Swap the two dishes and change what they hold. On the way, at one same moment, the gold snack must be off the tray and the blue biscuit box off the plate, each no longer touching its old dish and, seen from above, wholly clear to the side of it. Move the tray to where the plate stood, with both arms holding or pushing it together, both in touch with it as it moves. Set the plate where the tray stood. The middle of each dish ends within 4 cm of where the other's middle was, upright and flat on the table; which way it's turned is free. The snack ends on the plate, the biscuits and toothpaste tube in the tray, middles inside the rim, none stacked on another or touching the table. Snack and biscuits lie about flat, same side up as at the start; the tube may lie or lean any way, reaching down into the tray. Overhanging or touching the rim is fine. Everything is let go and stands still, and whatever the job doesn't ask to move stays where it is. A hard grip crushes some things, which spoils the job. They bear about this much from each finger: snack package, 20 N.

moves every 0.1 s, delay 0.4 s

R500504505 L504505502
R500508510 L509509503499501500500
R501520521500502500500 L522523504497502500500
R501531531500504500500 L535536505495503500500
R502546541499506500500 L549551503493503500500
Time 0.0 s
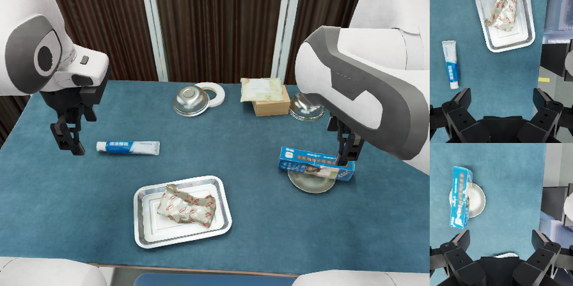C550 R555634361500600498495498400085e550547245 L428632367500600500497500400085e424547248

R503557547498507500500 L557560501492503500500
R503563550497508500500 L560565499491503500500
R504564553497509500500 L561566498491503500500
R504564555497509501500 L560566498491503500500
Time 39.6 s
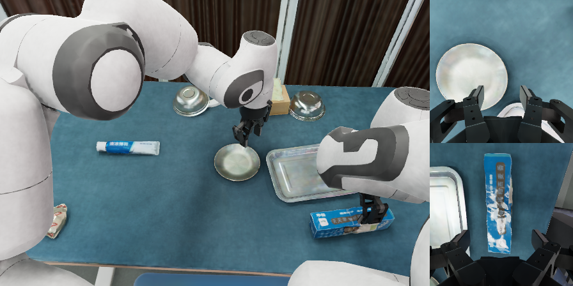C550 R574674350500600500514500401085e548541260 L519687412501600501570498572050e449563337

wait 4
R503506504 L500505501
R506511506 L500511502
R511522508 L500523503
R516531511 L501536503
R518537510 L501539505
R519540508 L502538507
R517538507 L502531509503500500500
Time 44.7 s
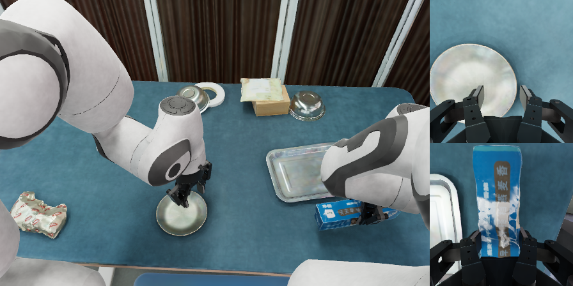C550 R579684352500600501515501401045e553539275 L478694368502600498568500573050e437544308

R501502501 L492488490503501501500
R501501502 L497494494
R501501502 L499497496
R501500503 L500498497
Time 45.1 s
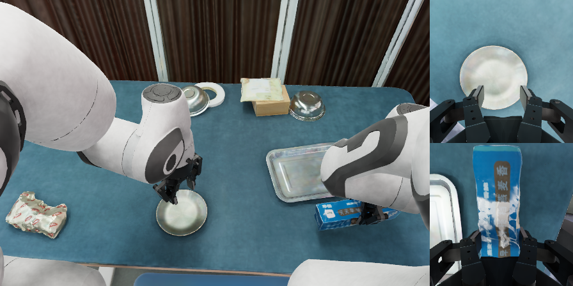C550 R579684351500600501515500401045e553539275 L471683363501600499569500573050e436540291

R501499503 L501498497
R501499503 L500498498
R500500502 L500498499
L499498500
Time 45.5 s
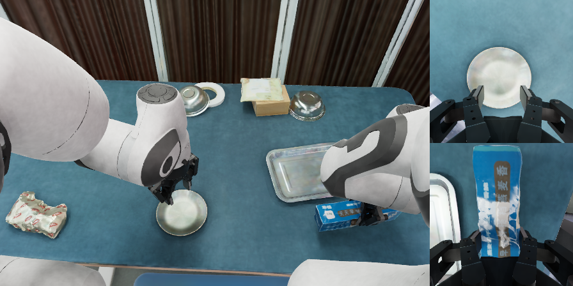C550 R579685351500600500515500401045e553539276 L471682362501600500569499572050e435539287

L499499501
hold
hold
hold
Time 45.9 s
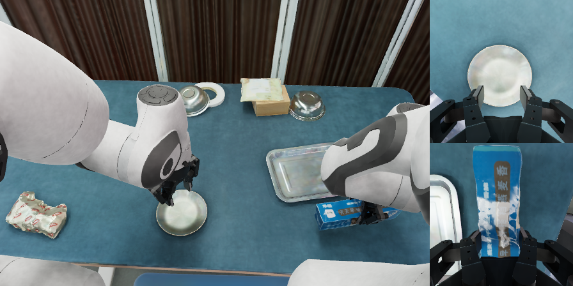C550 R579685352500600500515500401045e553539276 L471682361501600501569499572050e435539285

hold
hold
R497500505 L495501501500505499535
R495500510 L489501500500509499535
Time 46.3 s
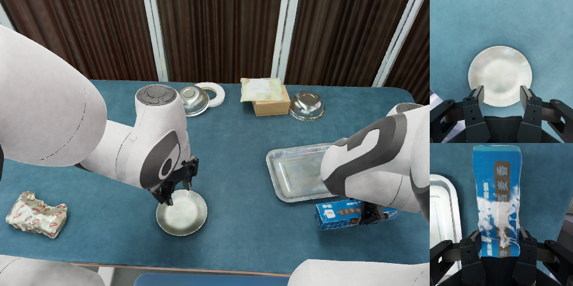C550 R579685352500600500515500401045e553539277 L470682362501600501569499572050e435539285

R487499525 L474502499499521497531
R480499539 L461502497499530496522
R471500555 L451501496499538495513
R466501566499500501490 L445501495499543495500
R465505569 L444500493498545495500
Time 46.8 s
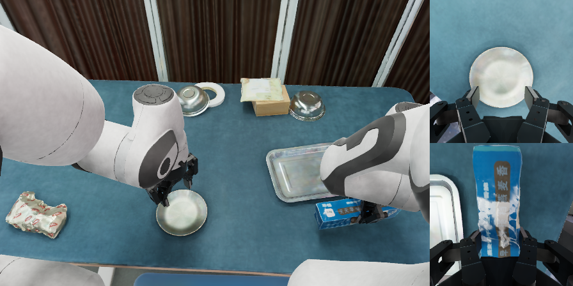C550 R579684354501600501516500401045e553539279 L468682362502600500575499566072e434539285

R466508570497499501490 L445500492498547495500
R475521554496500501490 L445499491497548496500
R482531539496501501490 L443499491497549496500
R491535521496501501490 L441499492497549497500
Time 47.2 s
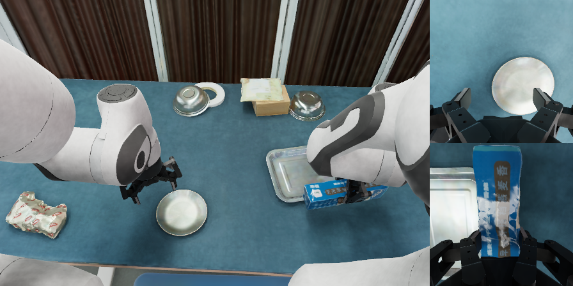C550 R571683370501600503517503401045e554540289 L452683362507600497595494531085e430539284

R496533510 L439499492497548497500
R498525504 L437499493496548497500
R498518502 L436498495496548497500
R498509502 L435498497496548497500
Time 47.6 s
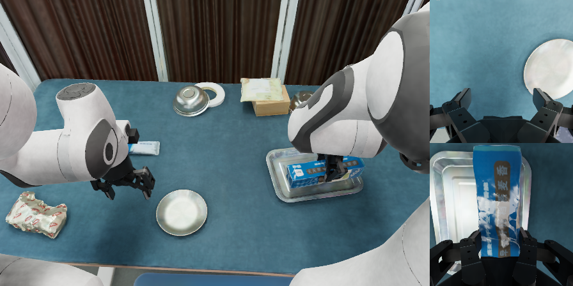C550 R565689384500600501518501402045e554543304 L437684360510599492598489483085e425539284

R498502503 L434500497495548498500
R498500502501501500523 L433502497495548498500
R498500502501501500523 L431503496494548499500
R498500502501501500523 L430503496494548499500
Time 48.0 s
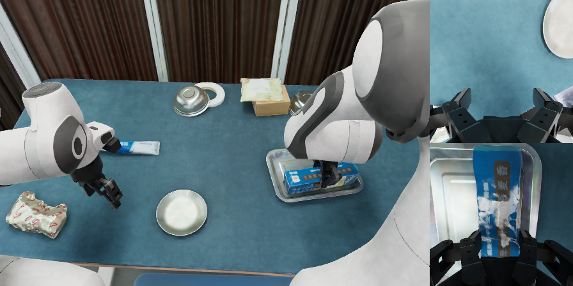C550 R565696384500600499518499402045e555546312 L420684359510599487578484439085e421539284

R498500501500501500517 L429503495494549499500
R498494501500501500507 L430503495493547499500
R499487500 L432503495493546499500
R500467500 L443502495493537500500
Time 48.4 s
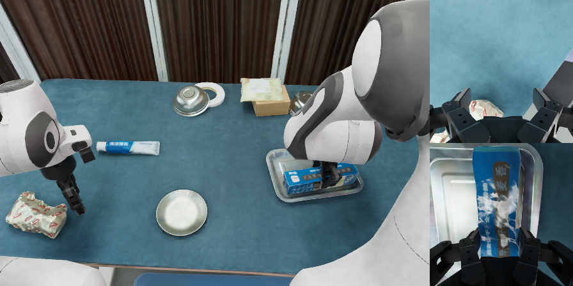C550 R565696384500600500518500402061e555546312 L404684358506598483540482410085e418539287

R501448499 L453502496494528501500
R483435500 L468501497495517502500
R466429501500501500500 L477501498495510502500
R438447502500502501500 L483500498496505503500
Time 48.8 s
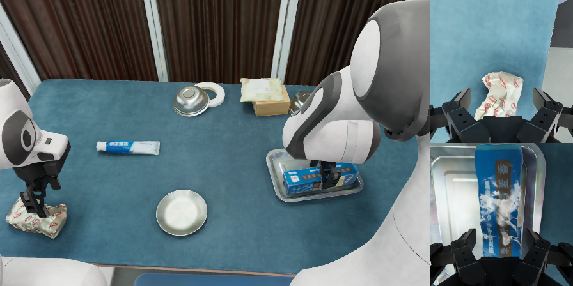C550 R564695385500600500517500402068e554545310 L388685358500598480496480402085e417540292

R417467504500502501500 L485500498496503503500
R405485505500503501500 L485500497496502503500
R403496506499503501500 L485499498496501503500
R405500509498503501500 L487499498496501503500
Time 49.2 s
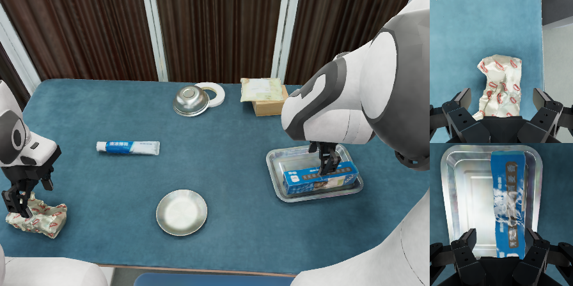C550 R557679389500600502516502401068e552542302 L383685358499598479483479404085e416540294

R407503514498504501500 L491499499497500502500
R408504517498504501500 L496500499
R409505519498504501500
R409505520498503500500 L502500500
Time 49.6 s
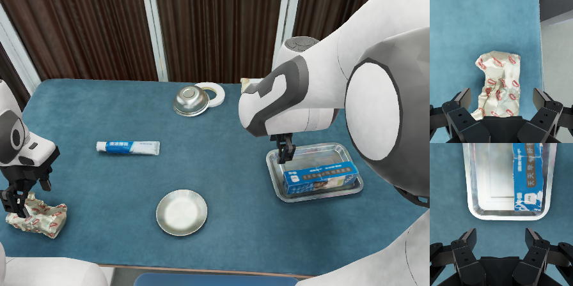C550 R527675392498600504514504401068e546542300 L380685357496597477481477405085e416540295

R410505522499503499500 L503500500
R409505523499503498500 L502499500
R408505524499503498500 L502499500
R408505525499503498500
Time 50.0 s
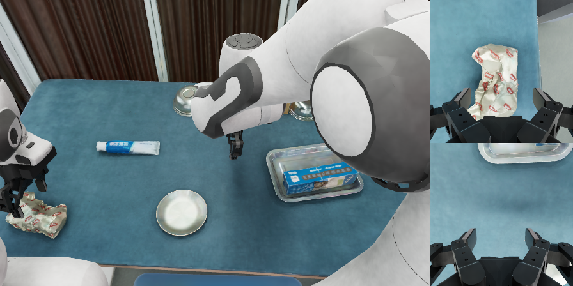C550 R497676397495600505510505401068e540545308 L379685357495597475481475405085e416540297

R407504526500503498500
R408504527500503498500
R408504528500503498500
R418504528501503498500
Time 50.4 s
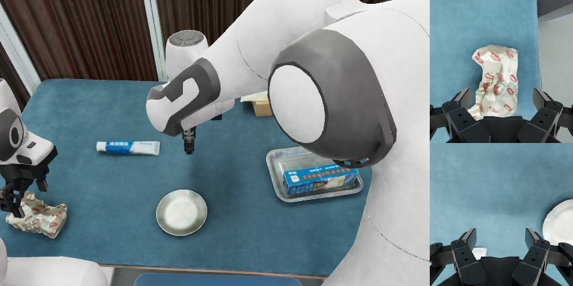C550 R468676402493600505508506400068e531552319 L379685357495597475481475405085e416540297

R427504528501503498500
R449503526501502497500
R466501524501501496500
R485499520502501496500
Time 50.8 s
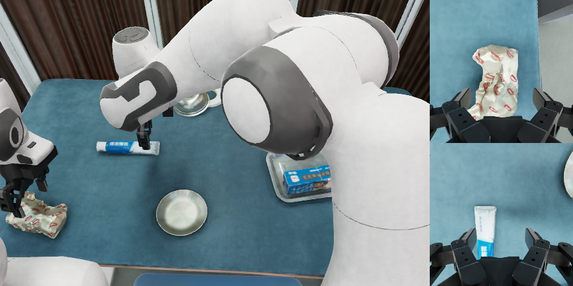C550 R439677406491599505505506400068e520562327 L379685357495597475482475405085e416540297

R496497517502501496500
R503495514502501496500
R506494511502500496500
R507493509502500496500
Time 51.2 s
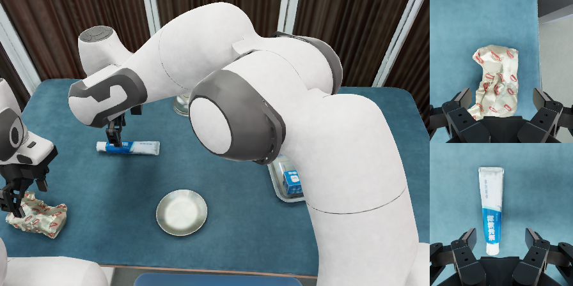C550 R424679410491599505503505400068e512572332 L379685357495597475482475405085e416540297

R507493508502500496500
R505494506502500497500
R503496504
R502498501
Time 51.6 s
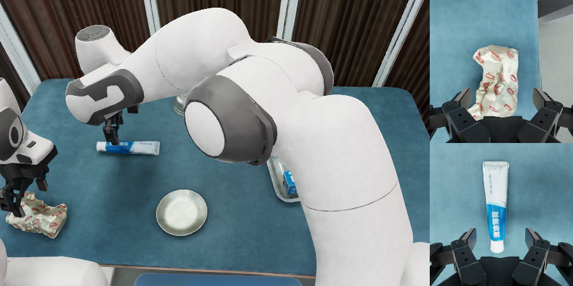C550 R424680412491599505503505400068e511574334 L379685357495597475482475405085e416540296

hold
hold
hold
R499505500 L499506502
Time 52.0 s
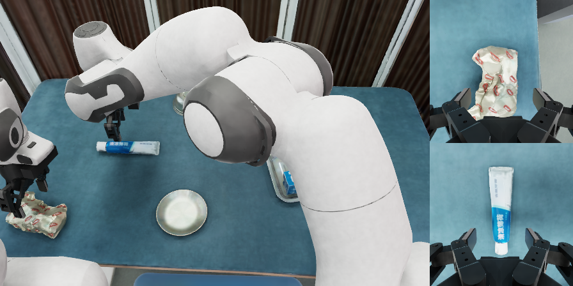C550 R425678414494600507503507400068e510574333 L380685357496597475482475405085e416540296

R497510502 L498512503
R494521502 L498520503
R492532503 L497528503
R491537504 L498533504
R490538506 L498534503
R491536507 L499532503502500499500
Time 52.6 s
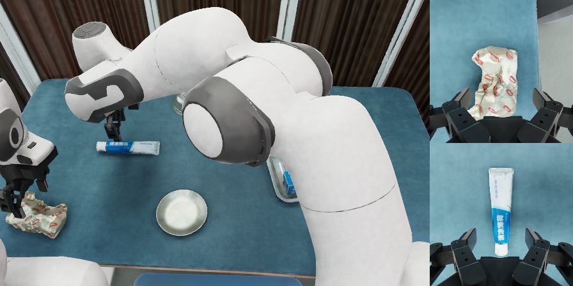C550 R425680414495600507503507400068e510575334 L380686357495597475482475405085e416541298

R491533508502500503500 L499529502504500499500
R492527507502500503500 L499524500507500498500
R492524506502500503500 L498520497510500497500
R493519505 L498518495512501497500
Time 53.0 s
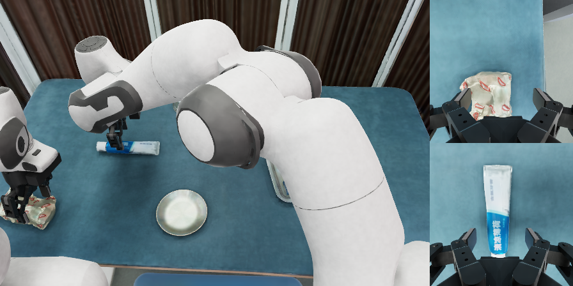C550 R424690413496600505503506400068e508580336 L379693356495597475482474405085e416542304

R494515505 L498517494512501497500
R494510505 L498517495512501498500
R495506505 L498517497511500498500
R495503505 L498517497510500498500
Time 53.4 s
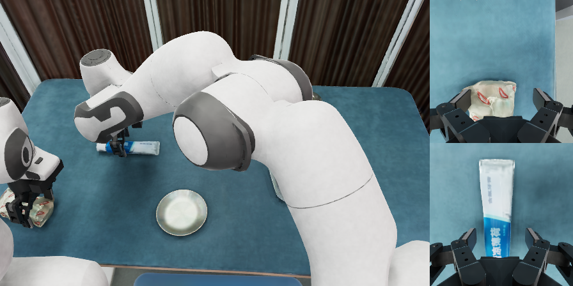C550 R424698414496600506503506400068e506584337 L379697357496598483482482403085e415543307

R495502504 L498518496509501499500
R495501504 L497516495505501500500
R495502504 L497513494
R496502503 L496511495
